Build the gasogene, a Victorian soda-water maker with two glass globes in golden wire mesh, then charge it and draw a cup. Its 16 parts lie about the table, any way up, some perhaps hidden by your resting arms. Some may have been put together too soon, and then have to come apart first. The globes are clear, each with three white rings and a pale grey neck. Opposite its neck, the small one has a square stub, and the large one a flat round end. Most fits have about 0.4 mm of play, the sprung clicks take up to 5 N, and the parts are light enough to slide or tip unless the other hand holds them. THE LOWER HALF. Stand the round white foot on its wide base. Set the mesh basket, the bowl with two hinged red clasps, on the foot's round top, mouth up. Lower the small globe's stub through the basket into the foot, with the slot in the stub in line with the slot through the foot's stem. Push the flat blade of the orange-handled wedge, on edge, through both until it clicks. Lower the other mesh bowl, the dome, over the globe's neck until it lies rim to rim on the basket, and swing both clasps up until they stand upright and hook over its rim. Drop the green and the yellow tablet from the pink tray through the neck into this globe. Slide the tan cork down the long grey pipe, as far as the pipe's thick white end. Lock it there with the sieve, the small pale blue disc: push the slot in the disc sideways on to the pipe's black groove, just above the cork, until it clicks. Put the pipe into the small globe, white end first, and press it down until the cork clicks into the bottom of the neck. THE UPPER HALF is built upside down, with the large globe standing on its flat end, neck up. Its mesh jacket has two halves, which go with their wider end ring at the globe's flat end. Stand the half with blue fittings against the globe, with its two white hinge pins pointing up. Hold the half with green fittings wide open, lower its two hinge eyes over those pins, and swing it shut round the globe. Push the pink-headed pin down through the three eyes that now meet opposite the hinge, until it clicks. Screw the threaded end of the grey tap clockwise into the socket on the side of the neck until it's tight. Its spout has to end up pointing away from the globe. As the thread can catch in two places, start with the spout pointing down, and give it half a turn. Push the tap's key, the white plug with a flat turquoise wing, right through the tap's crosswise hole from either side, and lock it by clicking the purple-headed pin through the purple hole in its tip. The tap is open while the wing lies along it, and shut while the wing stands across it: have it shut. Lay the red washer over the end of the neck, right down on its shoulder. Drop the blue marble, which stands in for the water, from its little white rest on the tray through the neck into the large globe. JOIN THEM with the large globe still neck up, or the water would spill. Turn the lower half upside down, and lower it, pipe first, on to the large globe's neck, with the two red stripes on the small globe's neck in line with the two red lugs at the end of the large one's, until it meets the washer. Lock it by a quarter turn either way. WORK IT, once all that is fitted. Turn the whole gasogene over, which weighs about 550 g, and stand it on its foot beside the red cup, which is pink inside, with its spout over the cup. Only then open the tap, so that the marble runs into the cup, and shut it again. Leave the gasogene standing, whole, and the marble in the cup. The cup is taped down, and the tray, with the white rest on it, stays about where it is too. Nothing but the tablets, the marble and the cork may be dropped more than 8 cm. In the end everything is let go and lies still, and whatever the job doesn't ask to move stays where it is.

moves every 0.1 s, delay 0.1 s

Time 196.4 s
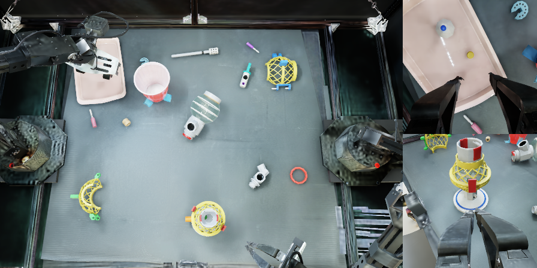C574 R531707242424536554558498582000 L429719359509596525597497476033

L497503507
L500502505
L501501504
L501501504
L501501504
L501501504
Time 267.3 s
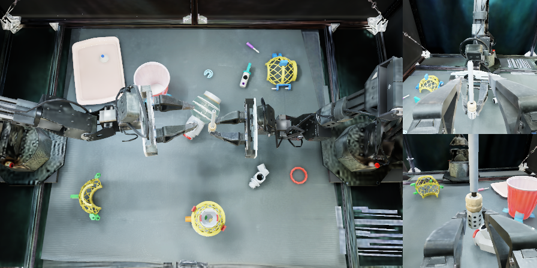C574 R509699313400502504504499600017 L499671311600501509509496401030

L502526507501505500500
L502522505501504500500
L502519504501503500500
L501517505500502500500
L501515506500502500500
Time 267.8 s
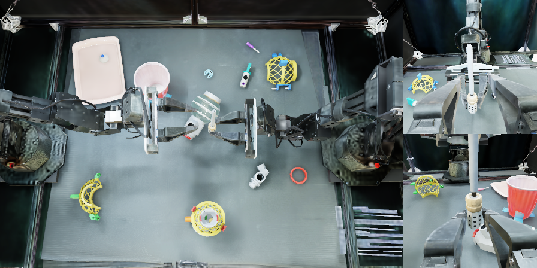C574 R509700313400502504504499600017 L500679312600498501501497400030

L501514506
L501514506499501501500
L501515505499501501500
L500512505
L500508505
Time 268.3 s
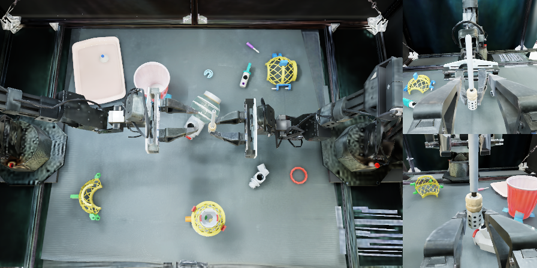C574 R509700313400502504504499600017 L501682312600497498498498400029

L500507505
L500507506
L500506506
L500506506
L500505505
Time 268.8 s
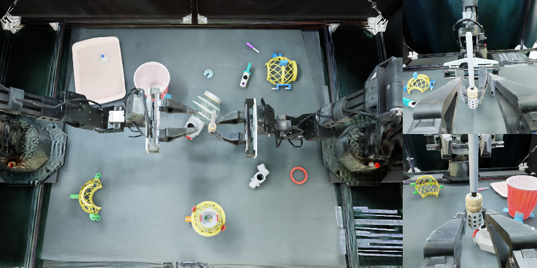C574 R509700313400502504504499600017 L501683313600498498498498400029

L500503502
hold
hold
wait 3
L504499500
L507499500
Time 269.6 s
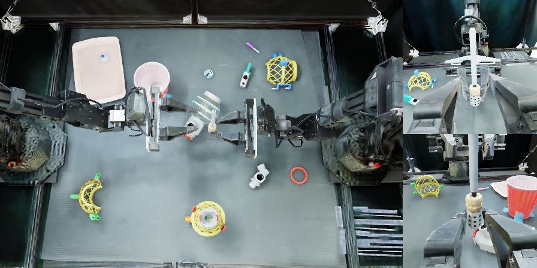C574 R509700313400502504504499600017 L501684314600499499499497400029

L515499500
L521497500500501499500
L518495499
L516495499
L515495500
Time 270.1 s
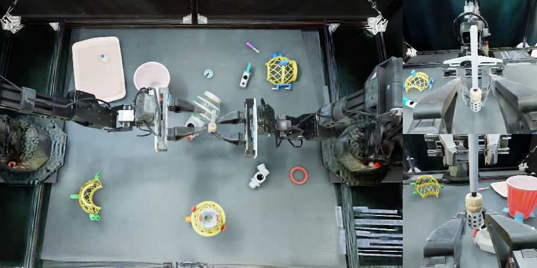C574 R509700313400502504504499600017 L506686314600500498498497400029

L514494500
L512495499
L512495498
L512494498
L511493498
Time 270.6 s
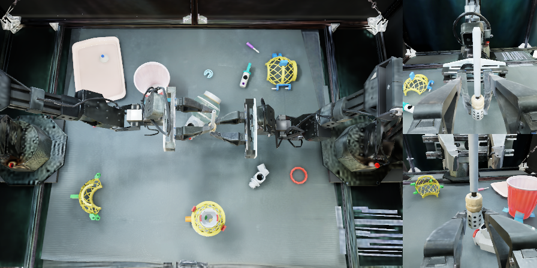C574 R509700313400502504504499600017 L510686315600500498498497400029

L509493497
L508494497
L506494497
L504494496
L504494496
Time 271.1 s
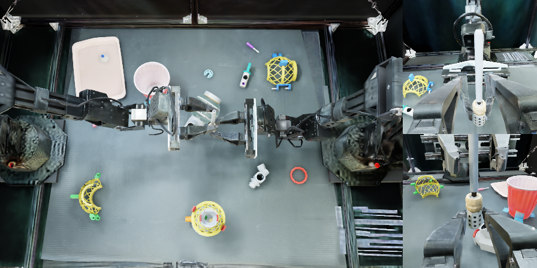C574 R509700313400502504504499600017 L512686315600500498498497400029

L504494496
L504493497
L502495498
L501497497
L501498497
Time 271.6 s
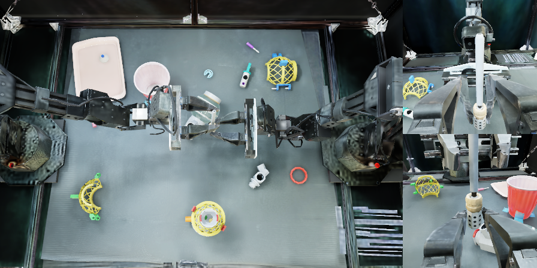C574 R509700313400502504504499600017 L513685315600499498498497400029

L500498498
hold
hold
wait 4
L500499501500500500471
L500499499500500500471
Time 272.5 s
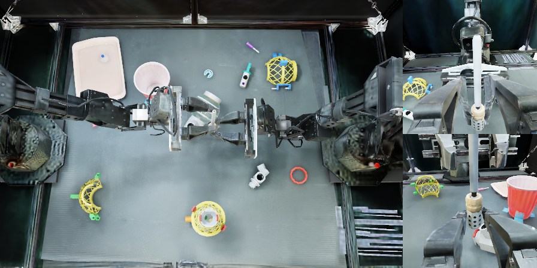C574 R509700313400502504504499600017 L513685314600499498498497400016

L500499500500500500485
hold
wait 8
R500500500500500500514
R500500500500500500510
R500501500500500500508
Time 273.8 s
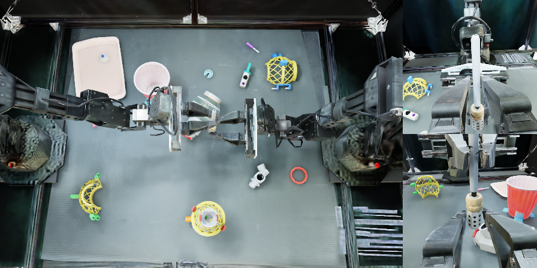C574 R509700313400502504504499600023 L513685314600499498498497400005

hold
R504501500
R508501500
R515500500
R520500500
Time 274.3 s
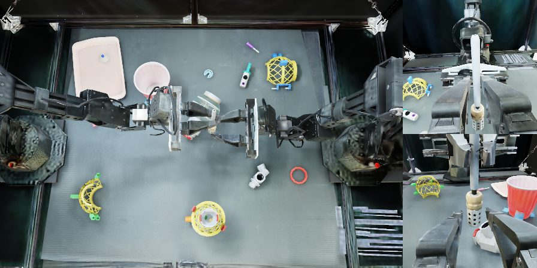C574 R510700313400502504504499600027 L513684314600499498498497400005

R520498501
R517498502
R514498503
R512499503
R511499502
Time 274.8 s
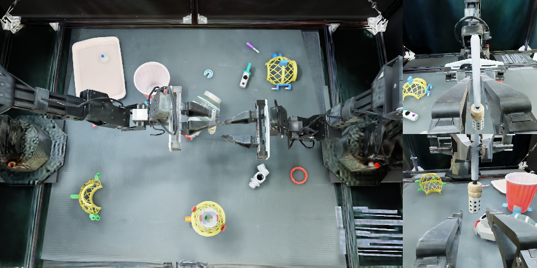C574 R516700312400502503503500600027 L513684314600499498498497400005

R510499502
R511499502
R511499503
R507499503
R504500502
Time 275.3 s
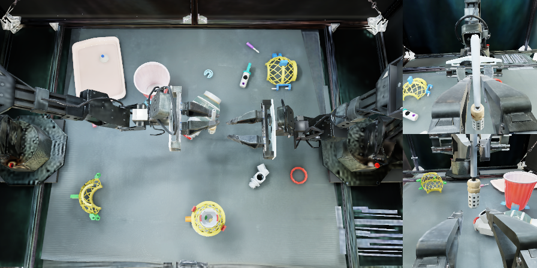C574 R520699313400502504504500600027 L513684314600499498498497400005

R503500502
R503500502
R502500502
R502500502
R502500501
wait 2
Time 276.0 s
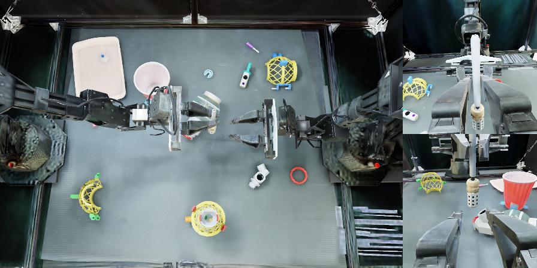C574 R521699313400502504504499600027 L513684314600499498498497400005

hold
hold
R496498503502501500520 L488501497
R492495506504501499520 L476501494
R481490514509503498512 L452501487
R470484522514505498500 L434503480
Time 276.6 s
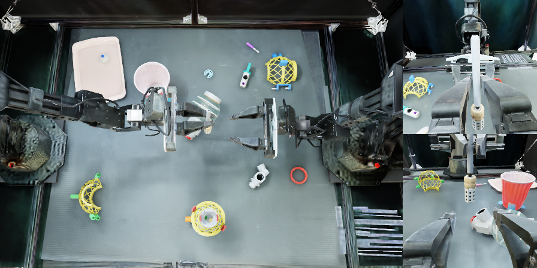C574 R520699314400503505505496600046 L508684313600498498498497400005

R458485532519506493500 L437503481
R452488540521507489500 L448505485
R452494546521507483500 L470508493
R453500549520507480500 L485508497
R460506547517506478500 L494509499
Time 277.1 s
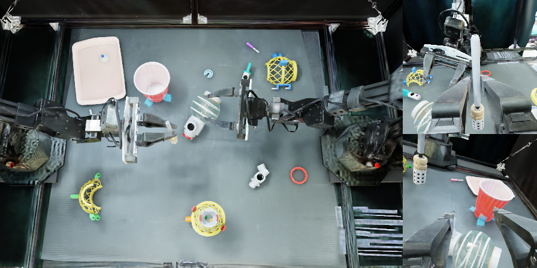C574 R502696331404521518509460591046 L488682307600497498498497400005

R466511544514505477500 L496509500
R474514542511503476500 L497508500
R478515540510502476500 L497508500
R483514540509501475500 L498507499
R486514538507500474500 L499506500
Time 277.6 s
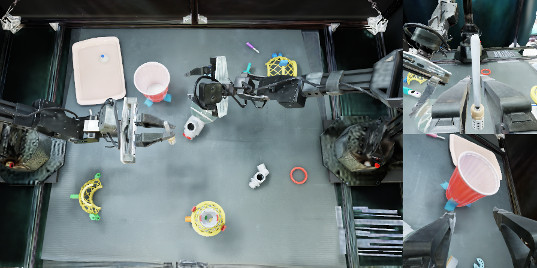C574 R492703347417548528495443582046 L487683307600498498498497400005

R493512537505498472500 L499504499
R497510537505496471500 L500503500
R504509533501494469500 L501502500
R510509531499492468500 L501502500
R518508524495489467500
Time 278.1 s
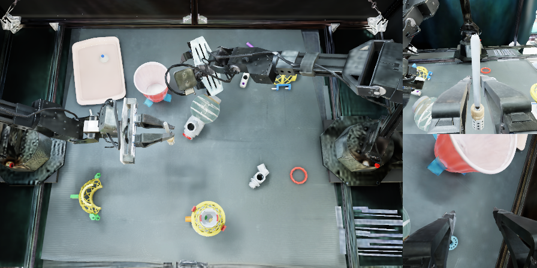C574 R492712362446579528460446574046 L487684307600499498498497400005

R524508519492488466500
R530505512489487467500
R532503507487487469500
R526499503488490477500
R518496501491493485500
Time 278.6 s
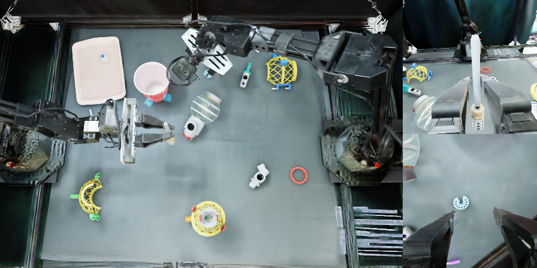C574 R506719368493599508425490566046 L487684307600499498498497400005

R507494500495497493500
R499492500
R495491501
R495491501
R495491501
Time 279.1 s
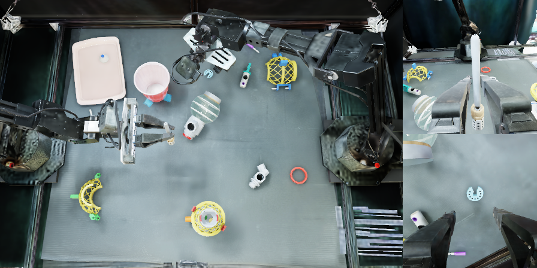C574 R509719368501600503423499564046 L487685307600499498498497400005

R495491501
R495493501
R497495501
R498496500
hold
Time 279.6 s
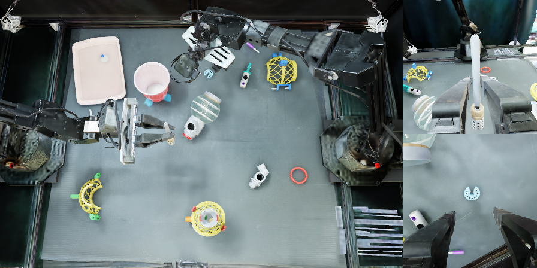C574 R508717369500600503423498564046 L487685307600499498498497400005

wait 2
R500502500
R500506500
R500514500
R502522499
R504528498
R505528497
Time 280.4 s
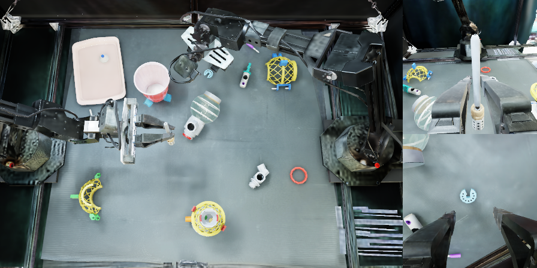C574 R507721369497600504423495564046 L487685307600499498498497400005

R505523497
R505520497
R505518497
R505518497
R505516497
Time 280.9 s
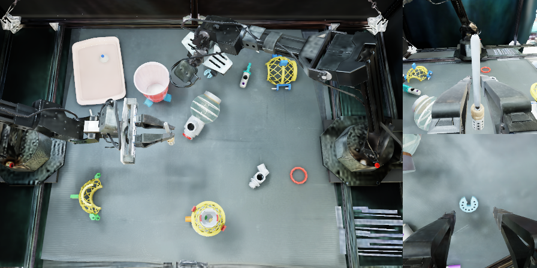C574 R507726369497600504423495564046 L487685307600499498498497400005

R505515497
R506516496
R506514497
R505512497
R505512497
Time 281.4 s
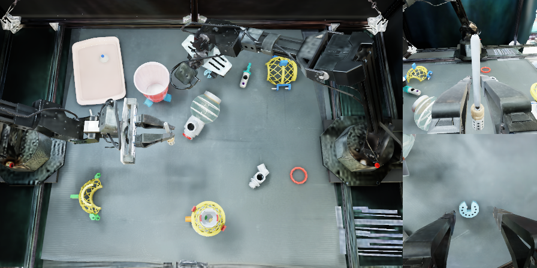C574 R507729369497600504423495564046 L487685307600499498498497400005

R505510497
R506510497
R506509497
R506508497
R506508497
R506508497
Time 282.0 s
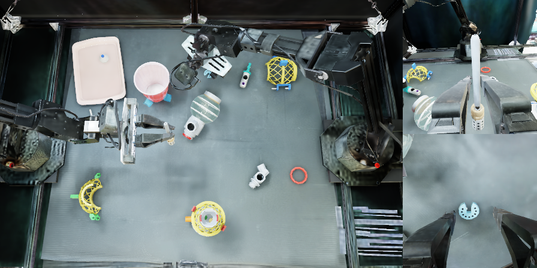C574 R507730369497600504423496564046 L487685307600499498498497400005

R504506497
R502503498
R501502499
hold
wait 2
R500501500500499500460
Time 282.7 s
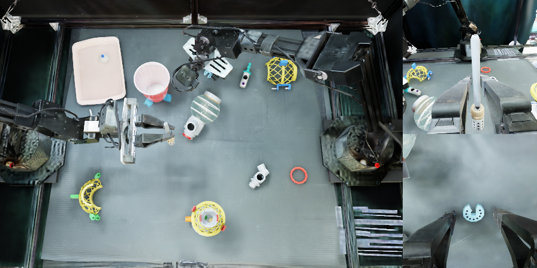C574 R508732369499600503423497564046 L487685307600499498498497400005

R500501500500499500460
R500501500500500500467
R500501500500500500474
R500501500500500500474
R500501500500500500474
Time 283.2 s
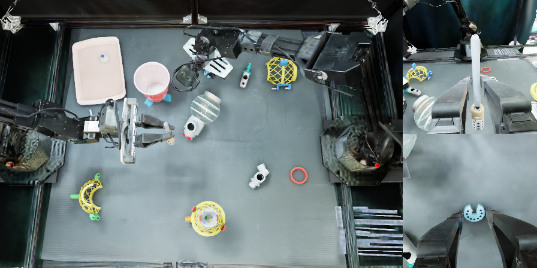C574 R508732369499600503423497564027 L487685307600499498498497400005

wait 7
R500494500
R500488500
R500478500
R498469501
R495464503
R493463504502500504490
R493471504502500504490
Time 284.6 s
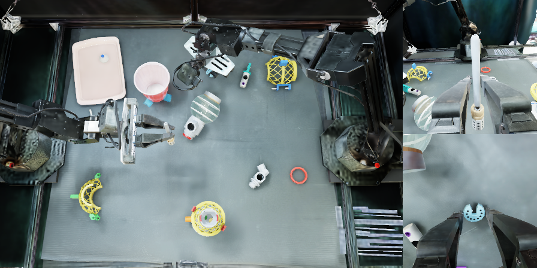C574 R510726368502600502423501564027 L487685307600499498498497400005

R493477504502500504490
R493483503502500503490
R493484503502500503490
R493483503502500504490
R494484503502500504490
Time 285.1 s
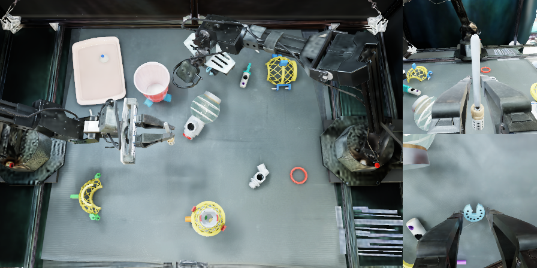C574 R509724368501600502423500564027 L487685307600499498498497400005

R495488503501500503490
R496492501
R498496501
hold
hold
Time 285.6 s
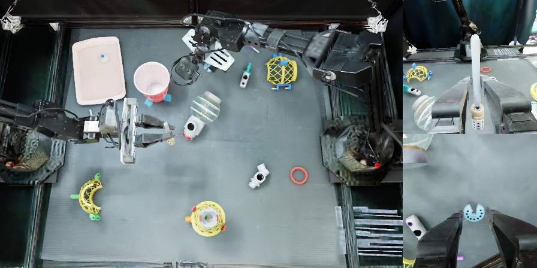C574 R508721369499600503423497564027 L487684307600499498498497400005

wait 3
R494500502502501504490
R487500503504503509490
R473500504508506518490
R464501503510509525490
R459497502511511531490
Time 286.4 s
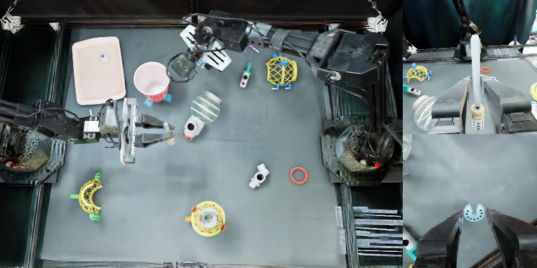C574 R500719372479597513430476568027 L487684307600499498498497400005

R459494499510511534490
R464489495509511534490
R469486495507511533490
R475473489507512541490 L502498506497498497496
R487479490504509531490 L502498506497498497496
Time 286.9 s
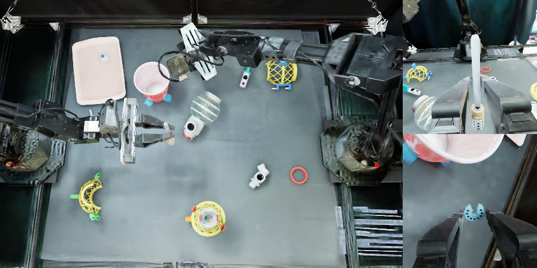C574 R485711372436570532467438571027 L487684307600498498498496400005

R491471490505511536490 L504496512494497495496
R496482491502508527490 L503497510496498496496
R501478487502505528490 L508492525490494490496
R506476484503503527490 L513488536483491483496
R514470482503504531490 L516485546479488479496
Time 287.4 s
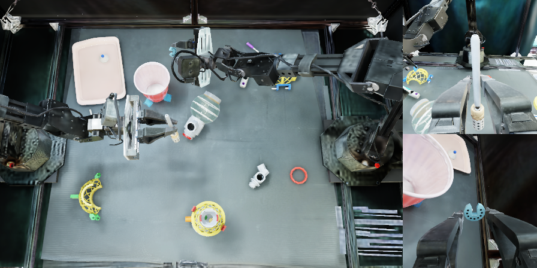C574 R484698369417533545508428569026 L490682313599486505502482402005

R520469480502504532490 L516483549478487478496
R531469477501503533490 L514484548479487479496
R538469474501502534490 L514485546480487480496
R547473472501501533490 L513486544481488480496
R551478469501500531490 L512486544481488481496
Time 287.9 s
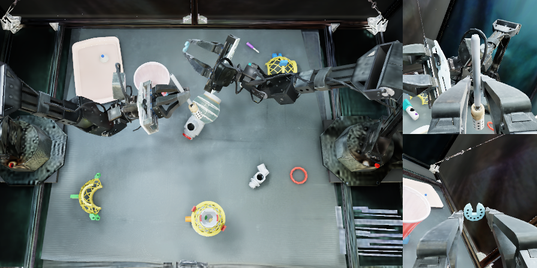C574 R498682361415486550548441565026 L498676331587461531508449415005

R543488474501499523490 L512486544481488481496
R534495478500498516490 L512486544481488481496
R519505486499498507490 L511486543481488482496
R509511491498498501490 L510486542481489482496
R503515494498498498490 L507488534486491485496
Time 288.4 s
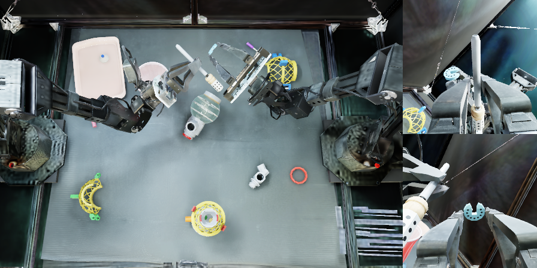C574 R511674356422463550563454563026 L505671348567452557502424435005

R500516493498497498490 L505490527490493489496
R499516491498497497490 L501491518495495494496
R498518491498497496490 L499493512498497497496
R498515492498497497490 L497493509499498498496
R498508495 L497495507
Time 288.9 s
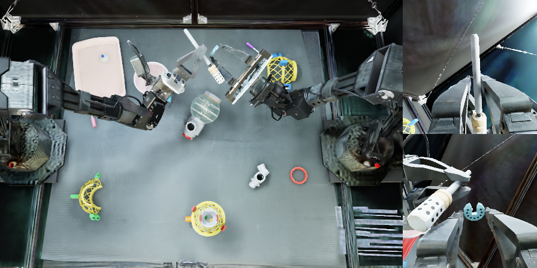C574 R511677355421464550561453564026 L507670354559452565498419442005

R501503500 L497496506
R502502502 L498495503
R502501502 L499495502
R501500502 L499495501
R501499503 L499495501
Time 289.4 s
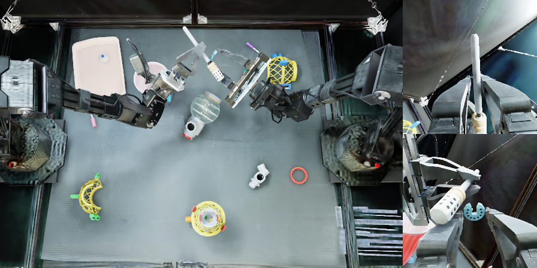C574 R511678353420465549560453565027 L506670355558453566499418442005

R501499502 L499495500
L499495500
L500497499
hold
hold
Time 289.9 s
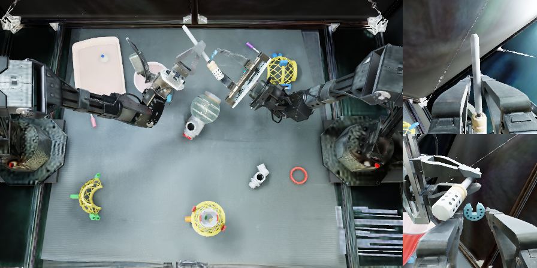C574 R511678353420465549560454565027 L506669355558452566498418442005

hold
R500496499
R499494498
R499491496
R498489494
R498491493
R499494495
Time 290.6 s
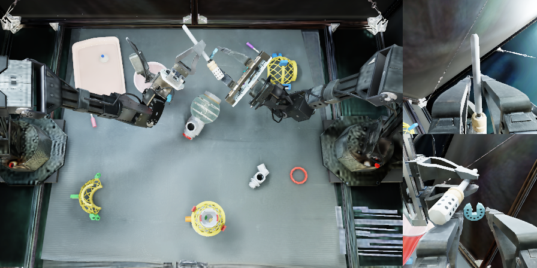C574 R511677354421466550561454565027 L506668355558452566498418442005

R498495495
R498496495
R498496495
R498496495
R498496495
R499496495
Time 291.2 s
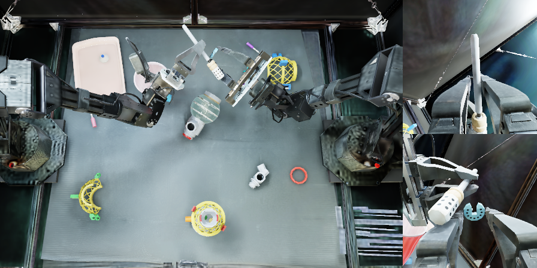C574 R511676353421466550561454564027 L506668355558452566497419442005

R499496496
R499498497
R499499497 L500502502
R499499498 L500502502
R499499498 L500502502
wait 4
R499501500500502501490
R499504501500503501490
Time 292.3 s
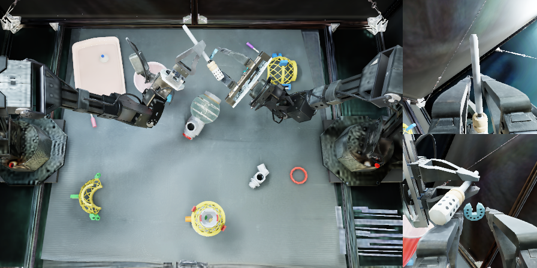C574 R511676353421465550561454564027 L506668355558451565497419442005

R497508501499507503490 L499502501
R495512500498511505490 L499502501
R493511497498515507490 L499502501
R493509496498517508490
R495507499499513505490
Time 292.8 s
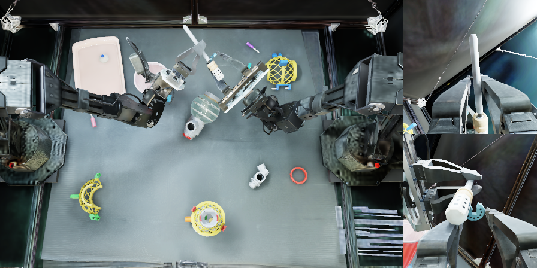C574 R509677350431460560572460557027 L506668355558452566498418442005

R498507504498511503490
R500507506498510502490
R500507506499508501490
R500507506499505499490
R501506505500503498490
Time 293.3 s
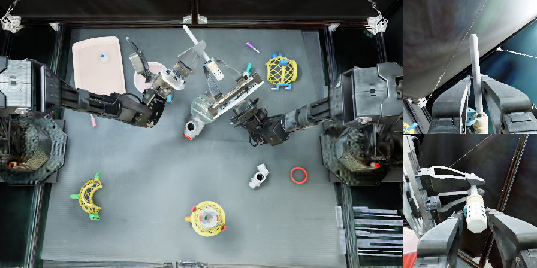C574 R508677348441457568581467549026 L506668355558452565498419442005

R501504504500503498490
R501502503500503498490
R500499502
R500499503
R500500503
